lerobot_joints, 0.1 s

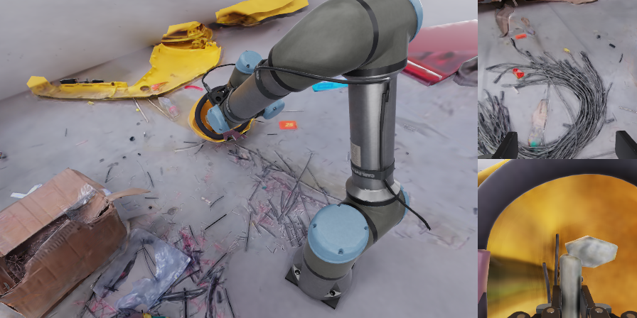R joints -110 -110 -119 -16 95 -92, 535 -685 67, 44 -4 -90, 86 -28 44, 19. L joints -46 -53 -109 -85 71 41, 378 433 435, 52 0 -86, -2 -100 -2, 87. Camera -16 7 795, 39 -56 -73, -83 -56 -1
{"right_j1.pos": -109.6, "right_j2.pos": -110.4, "right_j3.pos": -119.2, "right_j4.pos": -15.7, "right_j5.pos": 94.6, "right_j6.pos": -91.6, "right_grip.pos": 22, "left_j1.pos": -46.5, "left_j2.pos": -53.0, "left_j3.pos": -108.9, "left_j4.pos": -84.7, "left_j5.pos": 71.0, "left_j6.pos": 40.5, "left_grip.pos": 100}

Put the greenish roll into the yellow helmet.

{"right_j1.pos": -109.5, "right_j2.pos": -111.5, "right_j3.pos": -119.2, "right_j4.pos": -14.6, "right_j5.pos": 94.6, "right_j6.pos": -91.6, "right_grip.pos": 0, "left_j1.pos": -46.5, "left_j2.pos": -53.0, "left_j3.pos": -108.9, "left_j4.pos": -84.7, "left_j5.pos": 71.0, "left_j6.pos": 40.5, "left_grip.pos": 100}
